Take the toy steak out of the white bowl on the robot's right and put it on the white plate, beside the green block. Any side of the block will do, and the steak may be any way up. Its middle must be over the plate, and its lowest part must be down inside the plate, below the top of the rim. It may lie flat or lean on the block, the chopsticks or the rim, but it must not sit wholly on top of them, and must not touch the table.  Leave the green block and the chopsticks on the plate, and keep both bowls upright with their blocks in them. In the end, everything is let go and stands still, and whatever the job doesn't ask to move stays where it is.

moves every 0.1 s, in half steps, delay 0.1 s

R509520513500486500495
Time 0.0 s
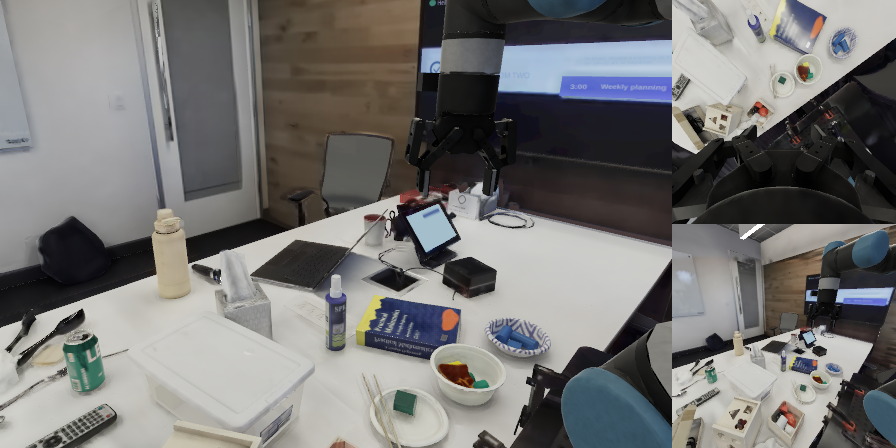C520 R544541398499600499600501509085

R517538527500474500495
R533576550500448500495
R546608569500428500490
R558642585500410500500
R567664596500400500500
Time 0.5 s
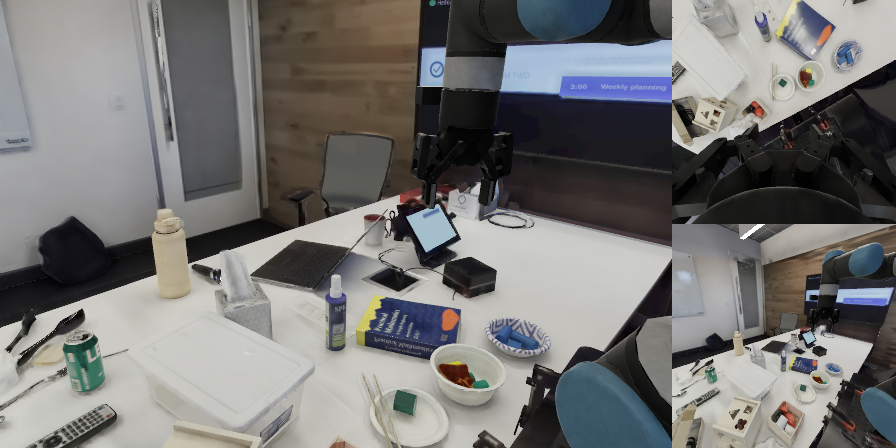C520 R547548403499600500596501527080

R571680600500396500500
R573690602500392498504
R573698600500392498505
R571702596500392498505
R569706590498392498505
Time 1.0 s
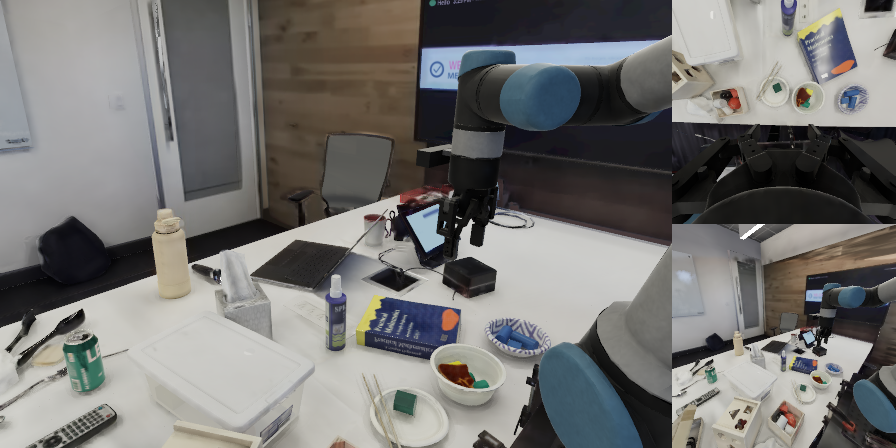C520 R557574419499600500569500573077

R566710584498392500500
R562712577498390500500
R558716571498390500500
R551712563500390500500
R545706552500390500500
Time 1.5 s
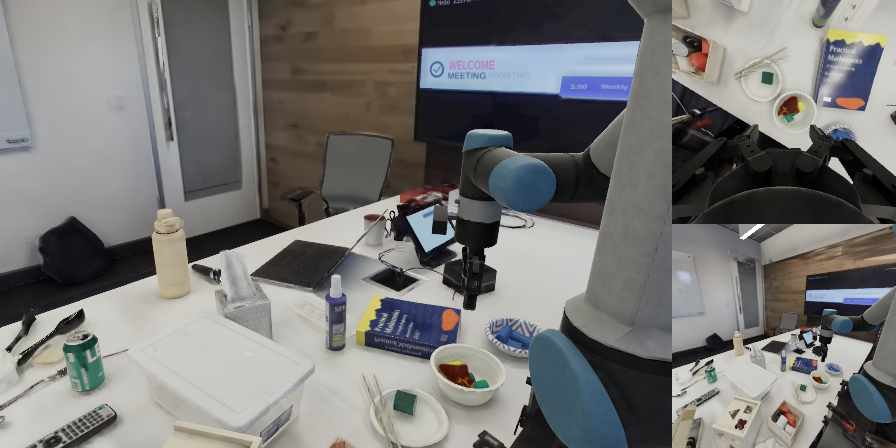C520 R566604433500600500519500598080

R536686540500398500500
R528668530498408500500
R521632519498426500500
R515604511498440500500
R510570505498460500500
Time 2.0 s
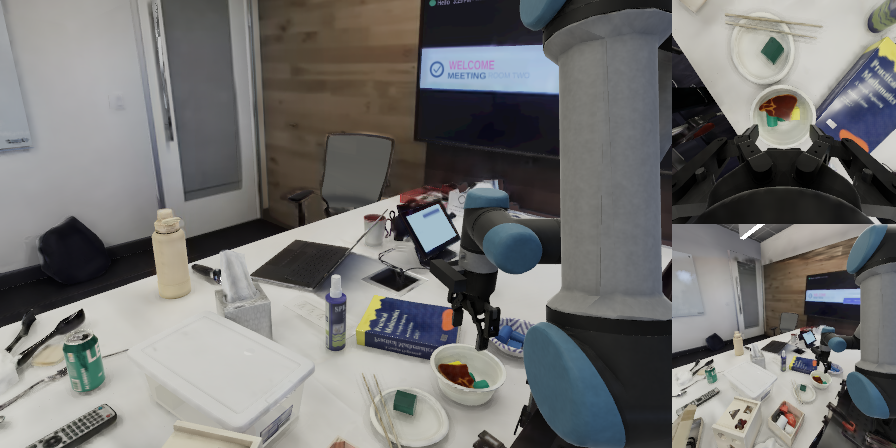C520 R571631440500600500469500595080

R506542500500476500500
R504524498500486500500
R502512498500494500500
R502508496
R500506494
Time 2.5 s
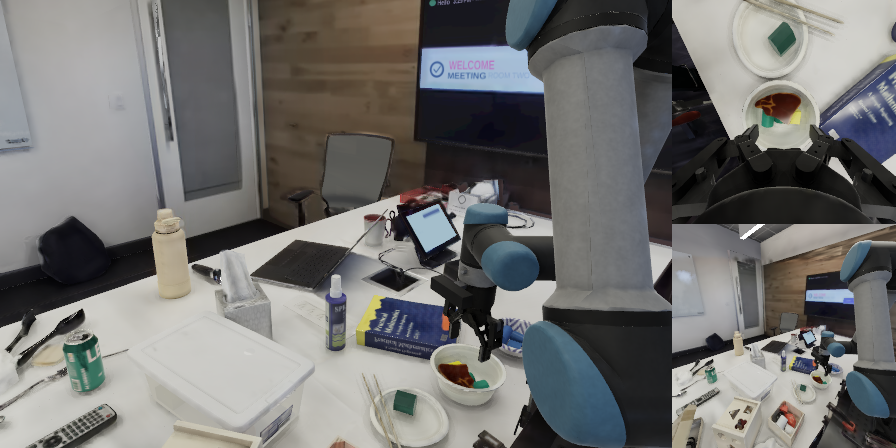C520 R572637441500600501456499590080

R500504494
R500504494
R500502496
hold
hold
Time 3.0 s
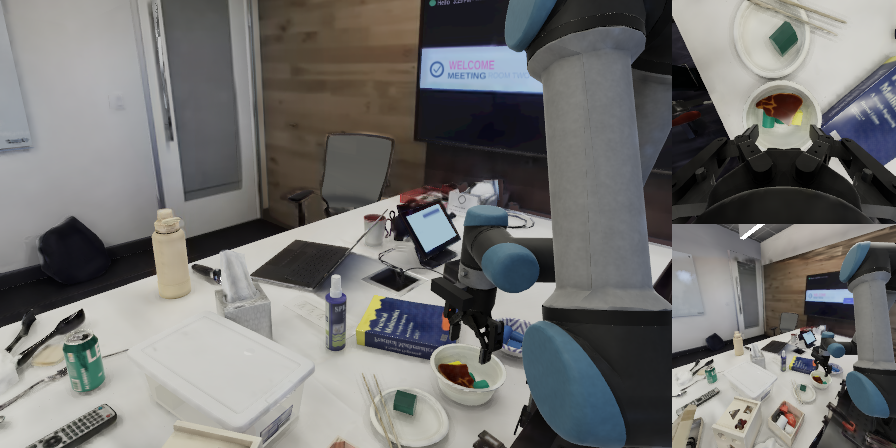C520 R572638441500600500455500590080

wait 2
R502518496500504500500
R503540490500508500500
R503558490500508500500
R501570490500506500500
R498566492
R496560494
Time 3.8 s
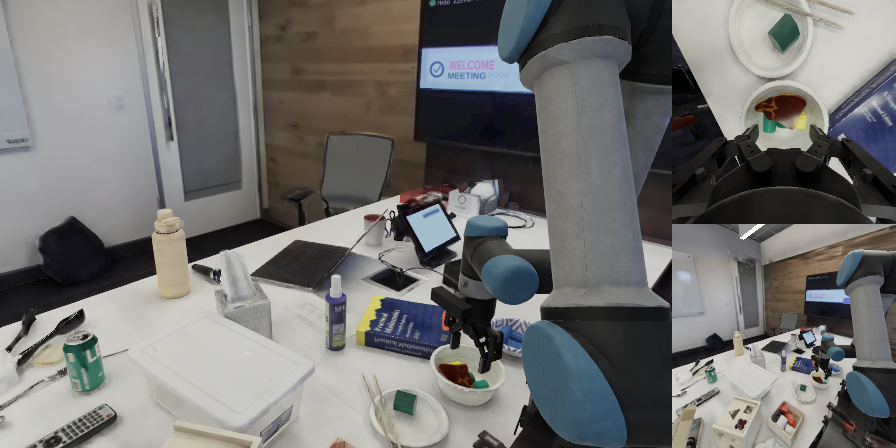C520 R573645439500600500458500591080

R494544494
R490532495
R490516497500500500465
R492504500500500500465
R494500502500500500465
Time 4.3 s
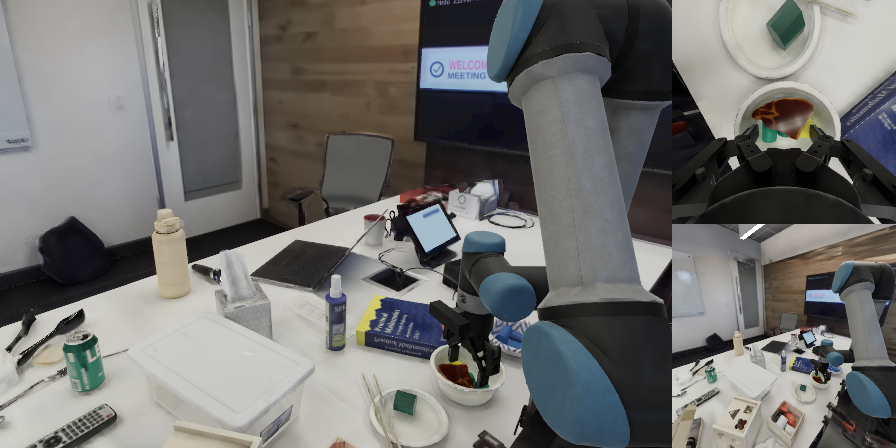C520 R572650438500600500459500591080

R496498502
R496498504500500500478
R496498504500500500482
R496498504500500500482
R498498504502498500482
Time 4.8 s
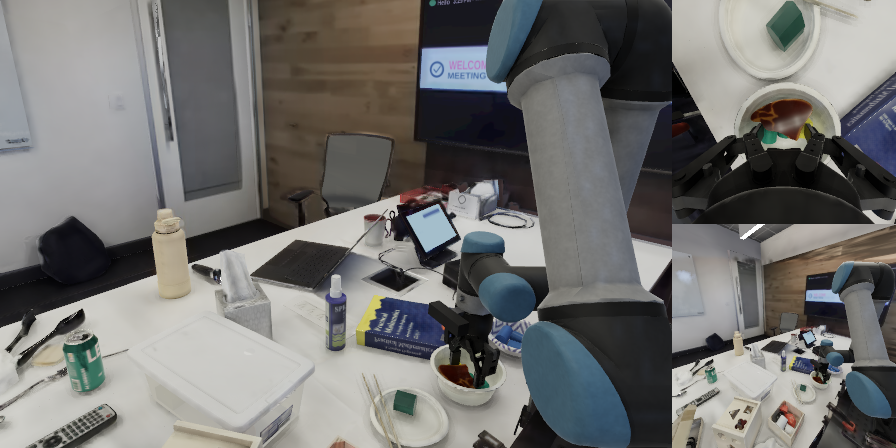C520 R572650438500600499459501591063

R498498502
R498498502
R498498502
hold
hold
hold
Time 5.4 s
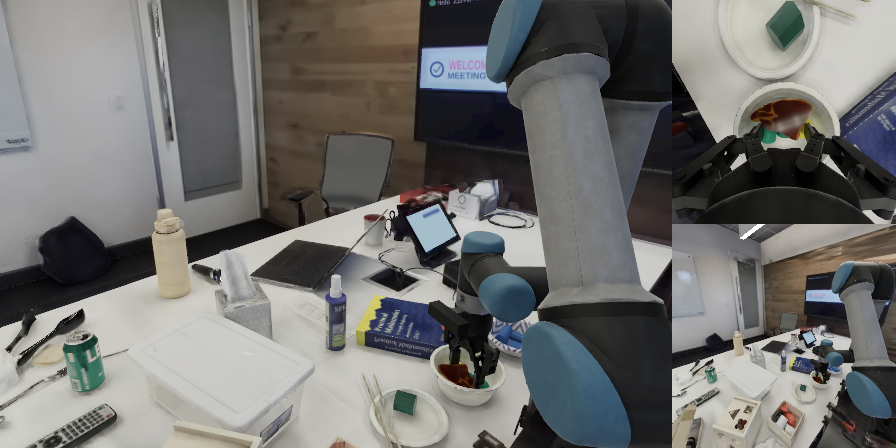C520 R572650438500600500458500591063

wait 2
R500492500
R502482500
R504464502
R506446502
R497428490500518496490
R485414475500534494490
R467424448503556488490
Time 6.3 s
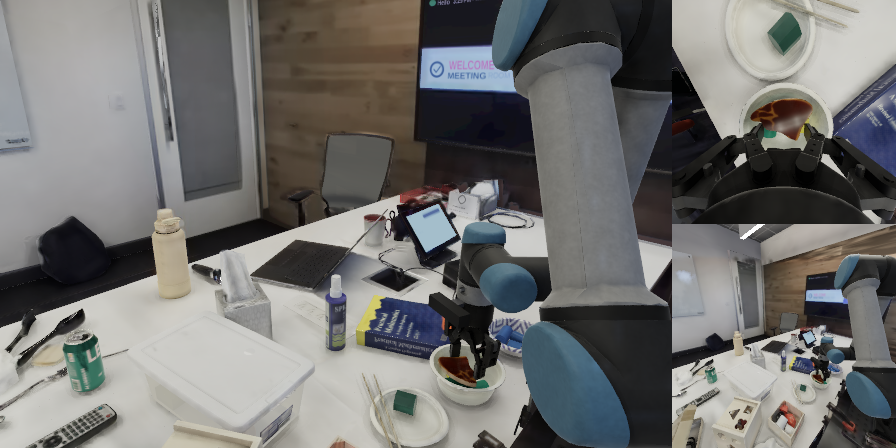C520 R571644438500600500460500591063

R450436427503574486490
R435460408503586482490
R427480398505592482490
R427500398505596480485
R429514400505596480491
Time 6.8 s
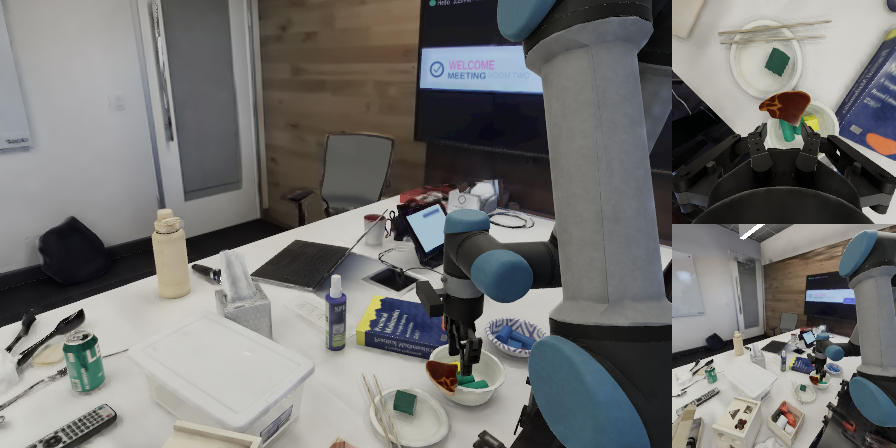C520 R564636428507600500495500600051

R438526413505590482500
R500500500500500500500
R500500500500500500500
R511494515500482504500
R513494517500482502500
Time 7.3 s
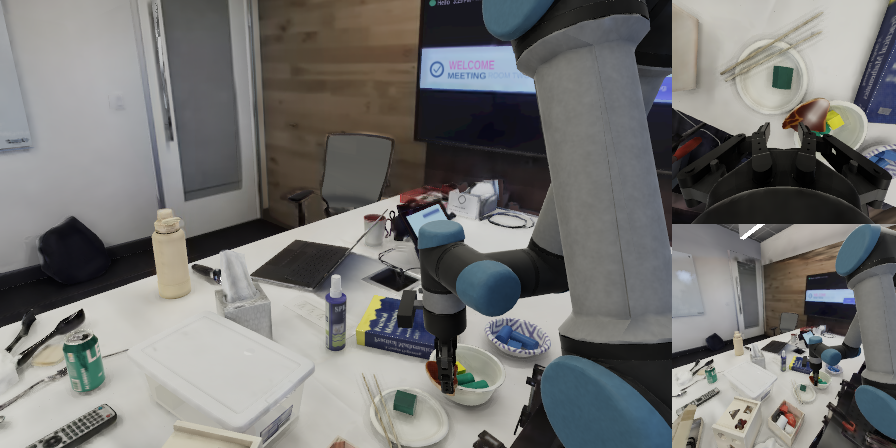C520 R557637419513599499526498597045

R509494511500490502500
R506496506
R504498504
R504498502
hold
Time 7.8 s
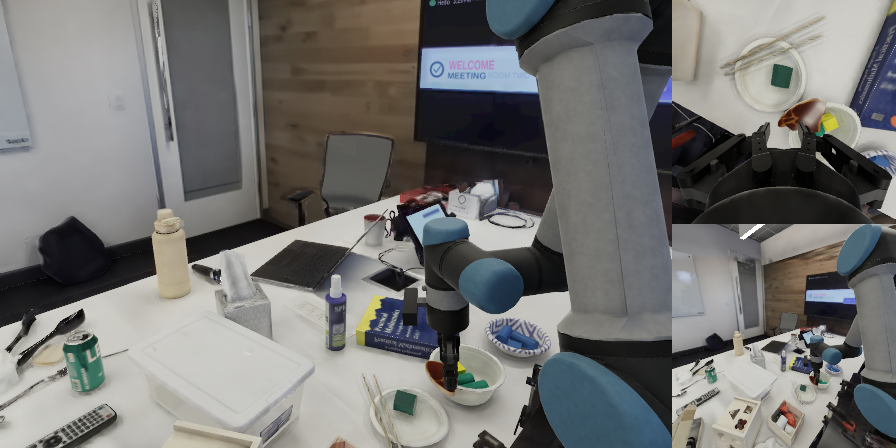C520 R558637421512599500520498598045

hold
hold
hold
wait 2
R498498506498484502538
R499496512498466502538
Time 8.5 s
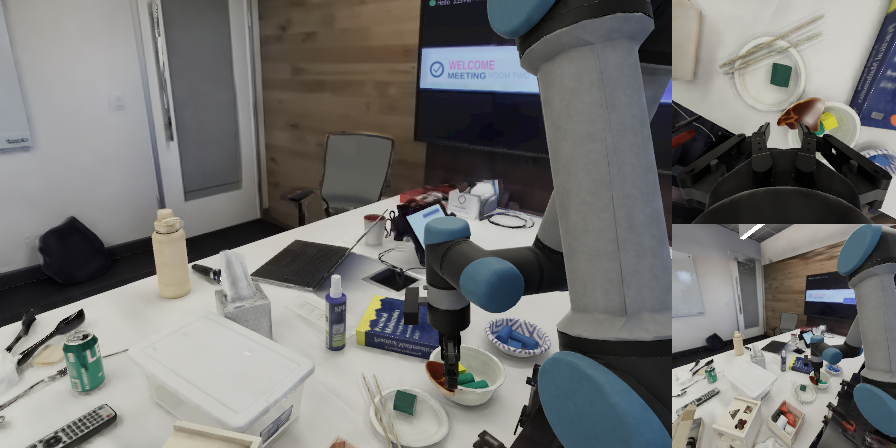C520 R558636421512599499520498598045

R499494522496440504538
R498490530496418506538
R498490538496402508525
R498488542495392510511
R498490546495386510500
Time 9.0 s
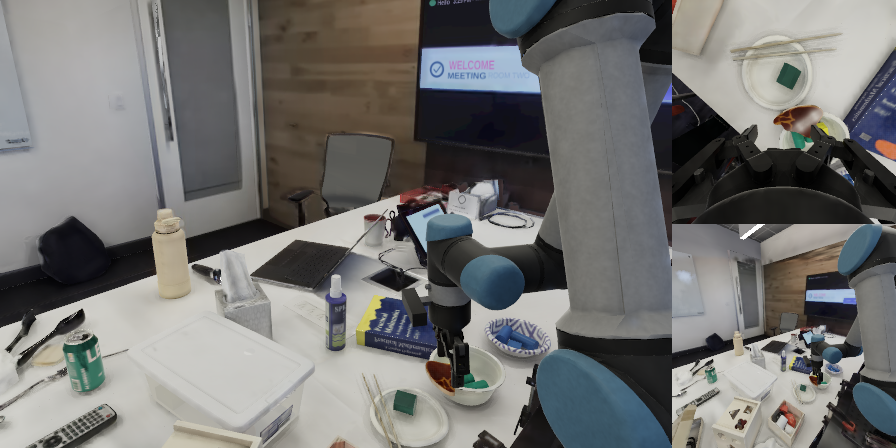C520 R558636423510600500489501599083

R497490548495384512500
R497492548495384510500
R499494548495384510500
R500496546495390510500
R500498542493394510500
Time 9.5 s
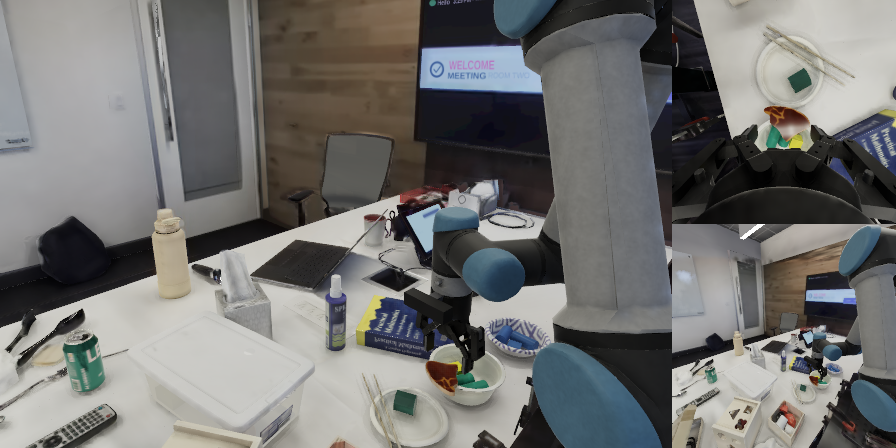C520 R558634429504600501435502576083

R500500536496412508500
R499502528496428506500
R499502520498452504500
R499504514498470502500
R500502508498484502500
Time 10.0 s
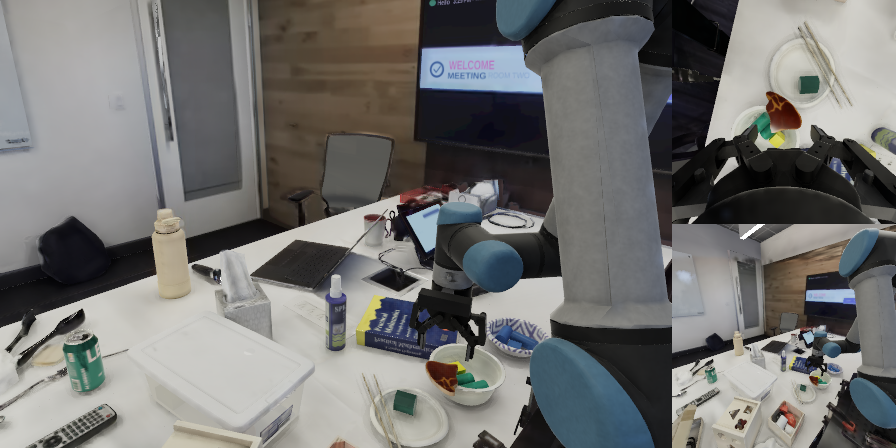C520 R558634434500600500409500541083

R500502506500492500500
R500502504
R500502504
R500502504
hold
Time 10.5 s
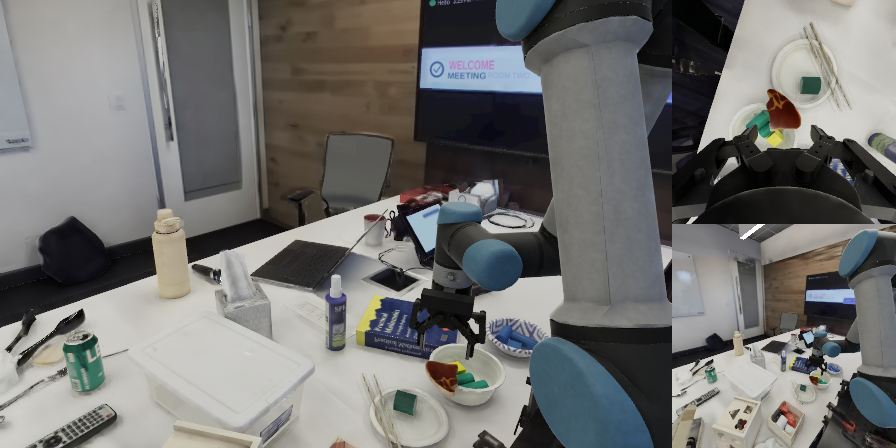C520 R558634434500600499407500537083

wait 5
R496520496
R494540494500502500500
R492558492
R493570490
R495564490
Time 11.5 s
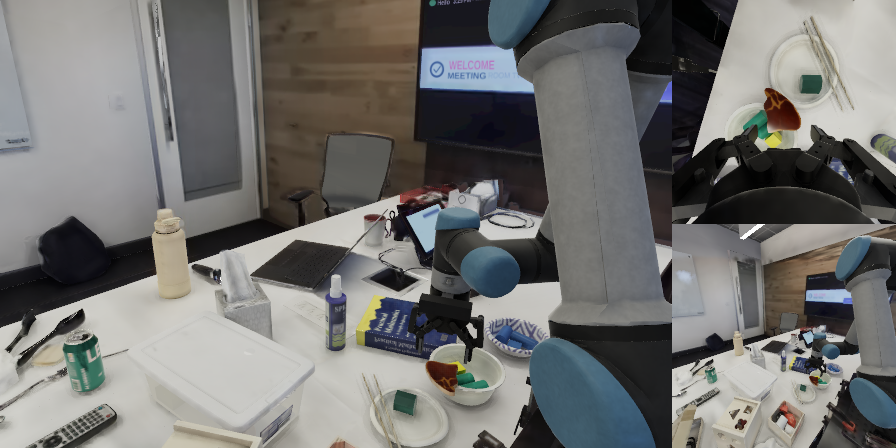C520 R558638435500600500407500537083

R496556492
R498538494500502500462
R500524494500500500462
R500512496500500500462
R500506496
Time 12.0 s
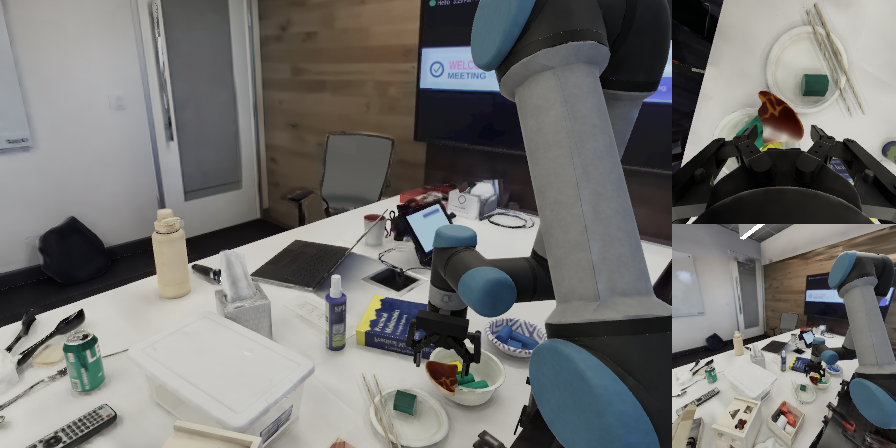C520 R557645434500600500407500537076

R500502496498500500475
R500502496498500500484
R500502496498500500484
R500502496498500500484
hold
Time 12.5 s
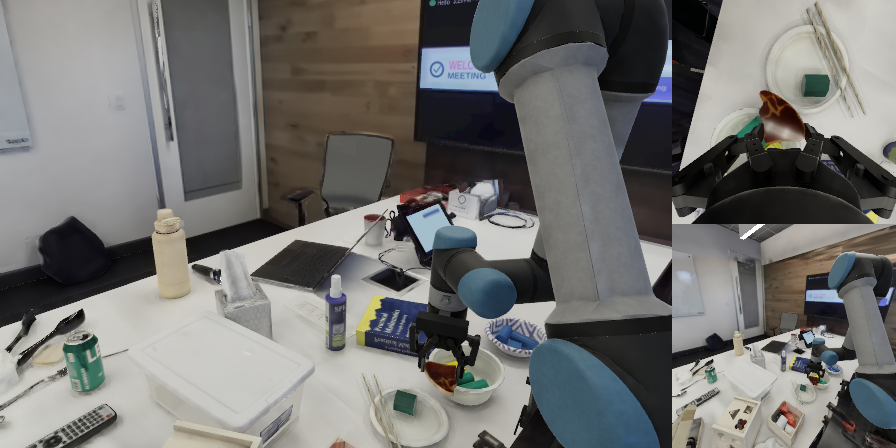C520 R557646434500600500407500537061

hold
hold
hold
hold
hold
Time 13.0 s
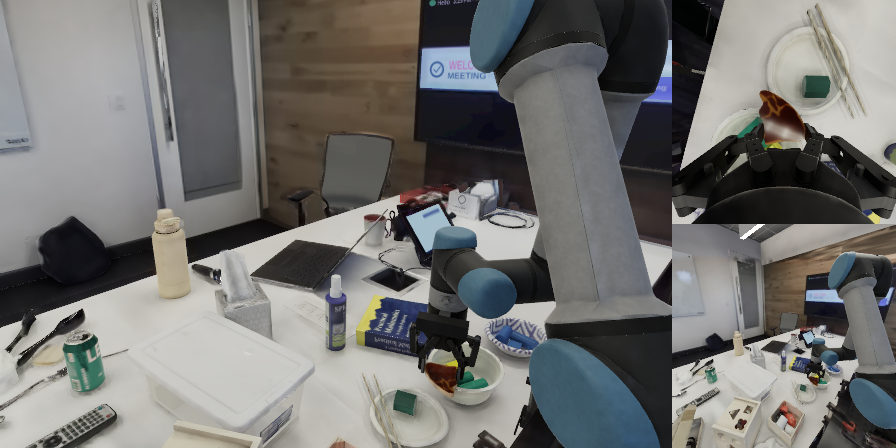C520 R557646434500600499407500537061

R500486502
R500474502
R496464492502512498490
R493456482502526496490
R488460461503550490490
R485468445501570486490
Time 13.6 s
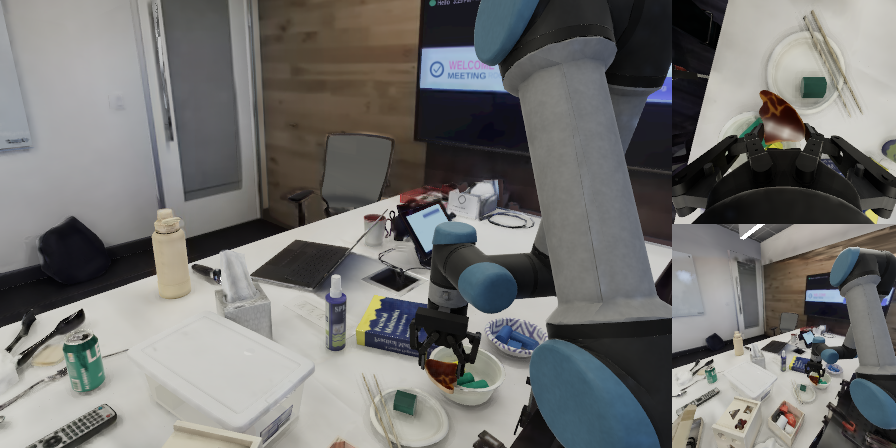C520 R557643433501600499409501541061

R483480433501586484490
R482490427501594482490
R482500427501600480490
R482506429501602480490
R483512437501598480490
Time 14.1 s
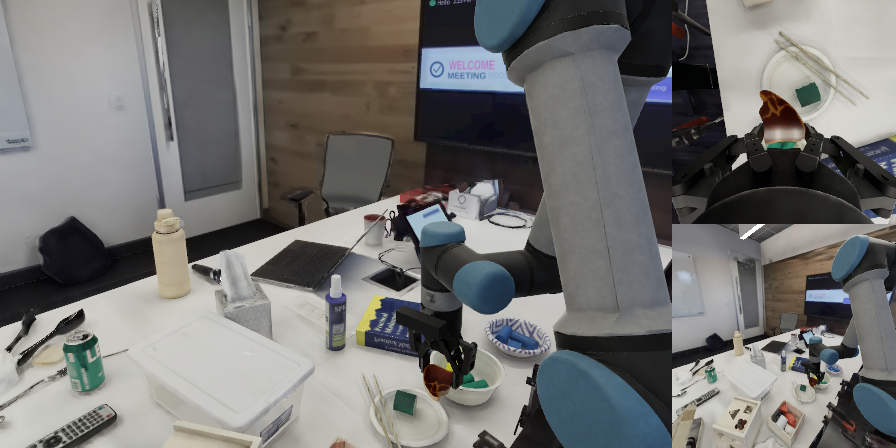C520 R554641423508600497435508575061

R487516445501594482490
R490518459501578484490
R494518470501564488490
R495512482500542492490
R496508492500526494490
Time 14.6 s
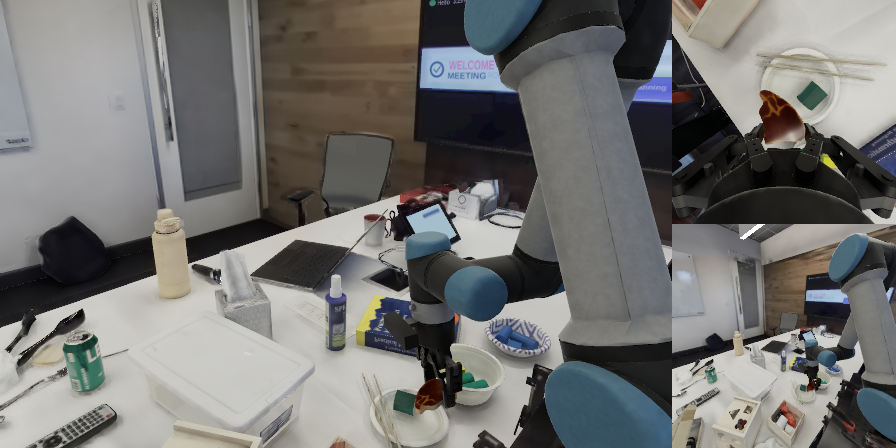C520 R552643415514599492475512596061

R498504496500514498490
R498502500500508498490
hold
hold
hold
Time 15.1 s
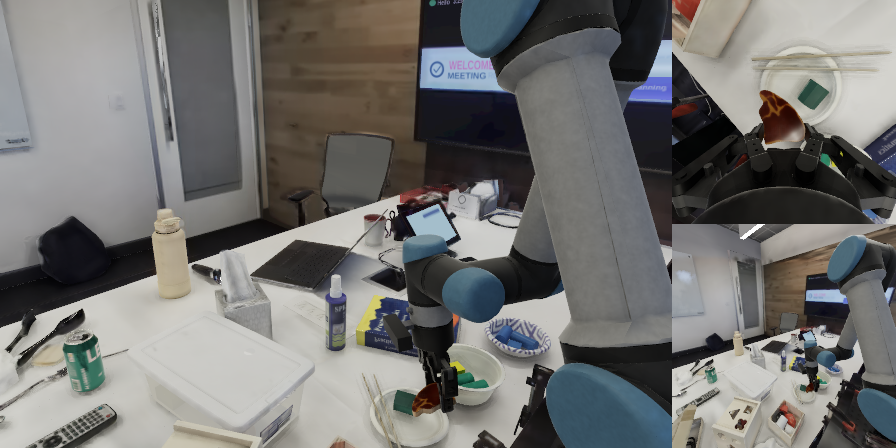C520 R552644414515598490484513598061

hold
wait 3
R500518498
R500538498
R500556498
R500568498
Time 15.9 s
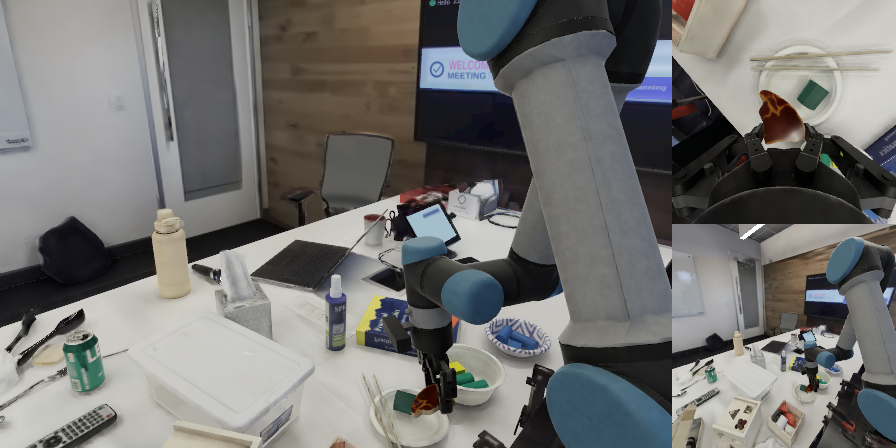C520 R552646414516598490484512598061

R500562498
R500554500
R500538500
R500528500
R500516500
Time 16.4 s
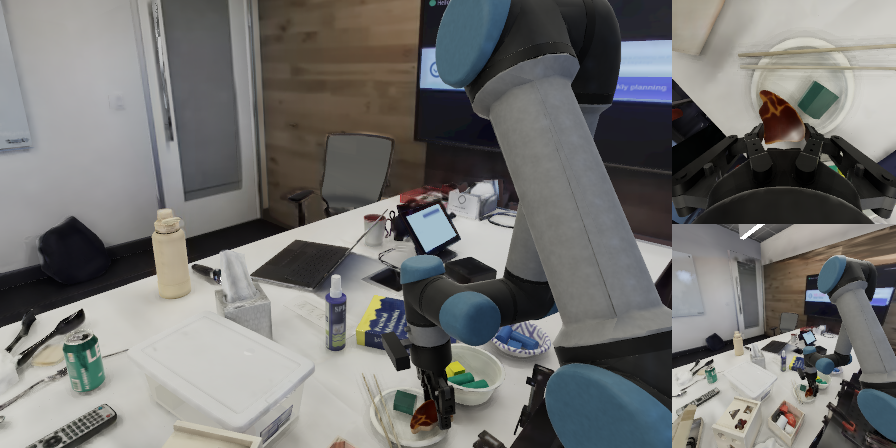C520 R552654414516598490484513598061

R500510500
R500506500
hold
hold
hold
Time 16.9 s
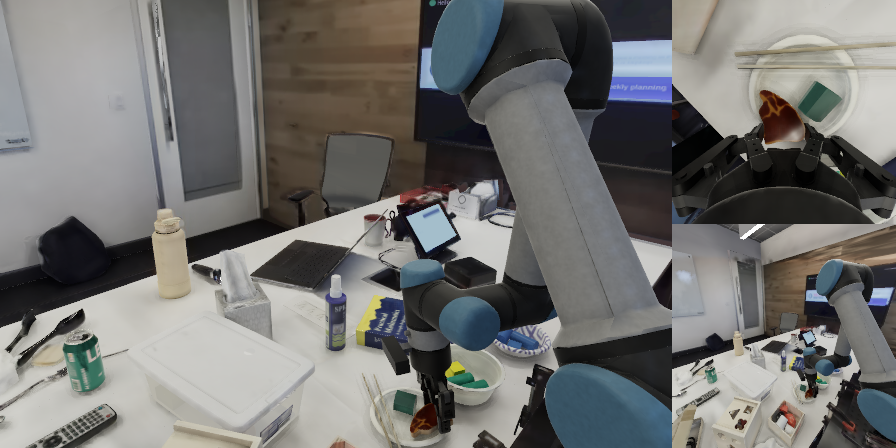C520 R552656414516598490484513598061

R500500502500498500514
R500498502500498500512
R500498500500500500512
R500496500500500500512
R500486500500500500508
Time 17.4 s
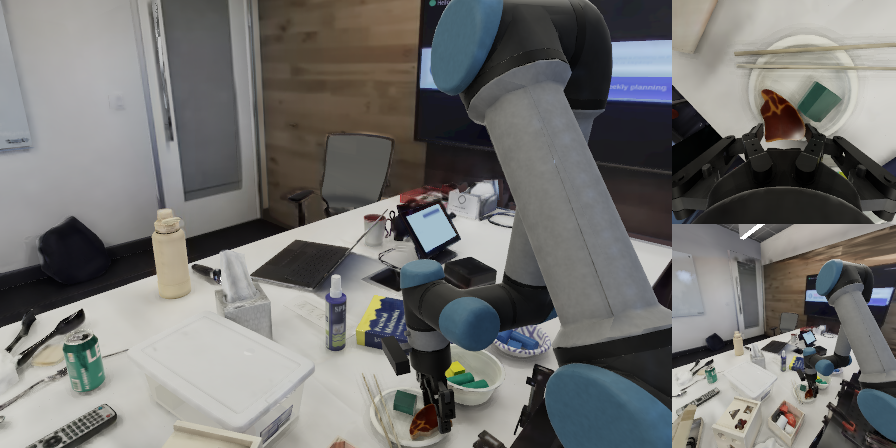C520 R552656414516598490484512598069

R498474502
R496450502
R494430502
R494414502
R494404502
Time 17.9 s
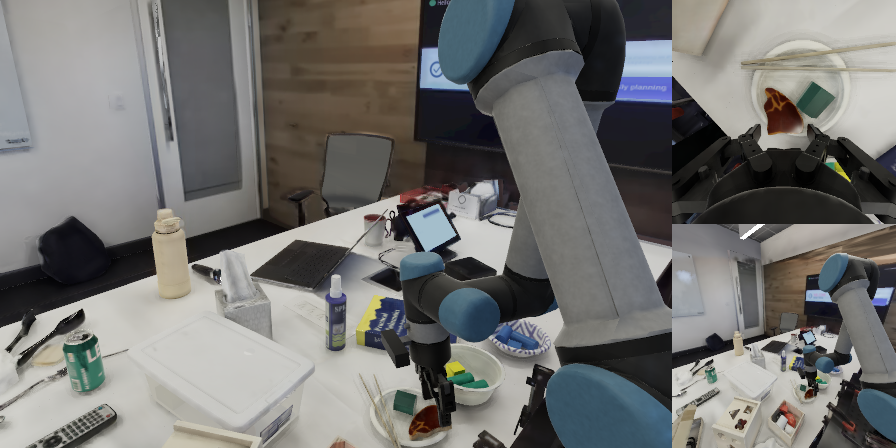C520 R551651415516598490483512598073

R494410502
R494418500
R496438500
R496454500
R498470500
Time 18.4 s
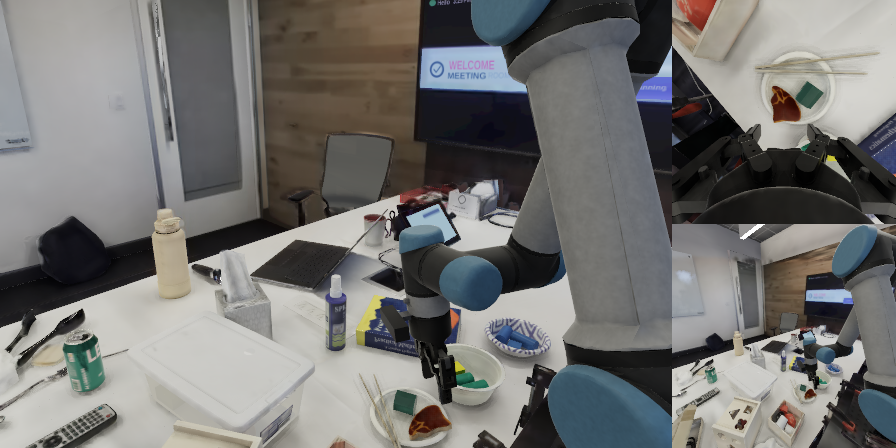C520 R551639415516598490483513598073

R498482500
R498488500
R498492500
R498494500
R498496502
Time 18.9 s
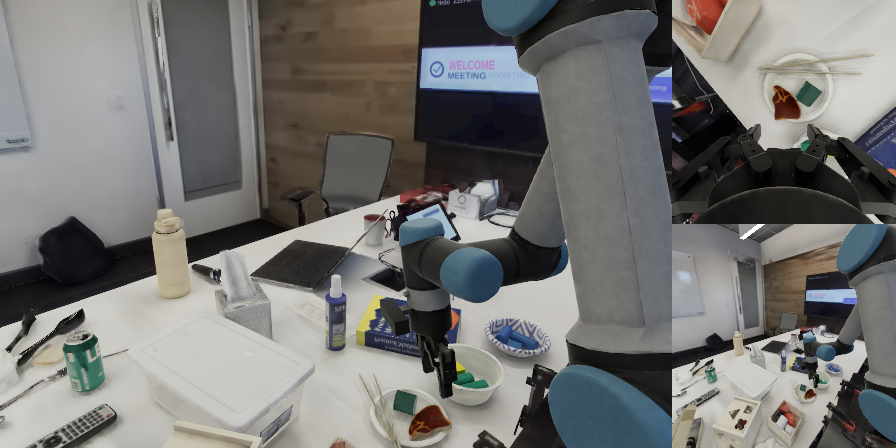C520 R550636415516598490483513598073

hold
hold
hold
hold
hold
